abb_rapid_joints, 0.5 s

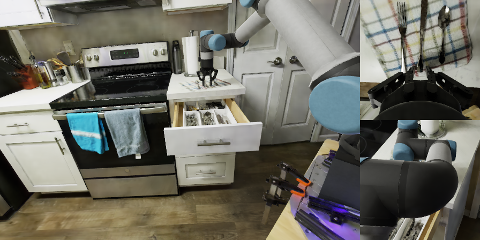R joints -207 -39 65 -118 -91 14, 767 -237 28, 2 -3 -100, -64 -76 0, 33. Camera 55 609 333, 69 -57 -45, -67 -74 -8
MoveAbsJ [-206.6,-38.6,64.8,-118.0,-90.7,13.5], vmax, fine, tool0;
g_MoveTo 32.6;

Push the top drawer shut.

MoveAbsJ [-204.3,-54.1,90.6,-136.8,-93.5,16.2], vmax, fine, tool0;
g_MoveTo 0.0;
